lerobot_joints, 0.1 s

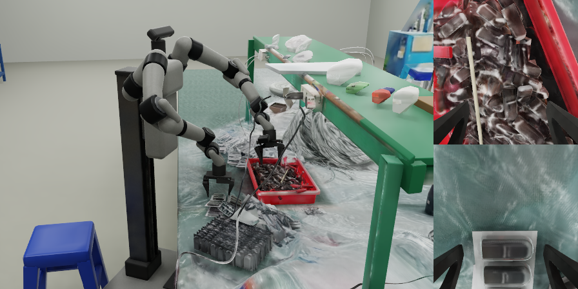R joints -46 52 -86 -116 -23 47 -53, 313 -149 16, 1 -7 -100, 96 29 -2, 79. L joints -57 37 -73 -94 15 30 -36, 475 48 110, 18 -38 -91, -98 -2 -19, 75. Camera 900 -1702 840, -34 88 -34, 93 36 0
{"right_j1.pos": -45.7, "right_j2.pos": 51.5, "right_j3.pos": -86.2, "right_j4.pos": -115.9, "right_j5.pos": -23.3, "right_j6.pos": 47.2, "right_j7.pos": -52.6, "right_grip.pos": 88, "left_j1.pos": -56.7, "left_j2.pos": 36.6, "left_j3.pos": -72.7, "left_j4.pos": -94.0, "left_j5.pos": 15.3, "left_j6.pos": 30.4, "left_j7.pos": -36.0, "left_grip.pos": 83}

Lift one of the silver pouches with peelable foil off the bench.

{"right_j1.pos": -45.1, "right_j2.pos": 51.4, "right_j3.pos": -86.0, "right_j4.pos": -115.2, "right_j5.pos": -23.4, "right_j6.pos": 46.0, "right_j7.pos": -52.0, "right_grip.pos": 88, "left_j1.pos": -54.8, "left_j2.pos": 40.2, "left_j3.pos": -72.0, "left_j4.pos": -96.7, "left_j5.pos": 16.8, "left_j6.pos": 25.2, "left_j7.pos": -34.3, "left_grip.pos": 85}
